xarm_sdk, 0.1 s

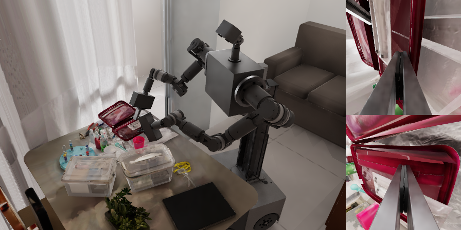R 488 -270 59, 48 22 -85, -77 -36 -53, 0. L 495 -145 52, 34 -72 -60, -26 54 -80, 0. Camera 795 1238 1120, -28 -77 -56, -94 34 0
right.set_servo_cartesian([487.7, -270.2, 59.0, -148.2, -0.1, -64.8])
right.set_gripper_position(0)
left.set_servo_cartesian([495.0, -145.5, 51.7, -127.2, -0.1, -154.4])
left.set_gripper_position(0)

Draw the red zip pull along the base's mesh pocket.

right.set_servo_cartesian([485.6, -268.9, 80.7, -147.8, 0.1, -64.6])
left.set_servo_cartesian([494.8, -144.3, 50.0, -128.6, -0.6, -153.7])
